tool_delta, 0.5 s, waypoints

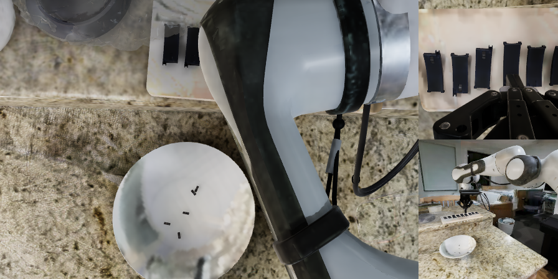R 102 644 204, 0 100 -1, -100 0 9, 2. Camera 803, -1 99 12, 100 1 0

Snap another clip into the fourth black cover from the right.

R500500512501500500499
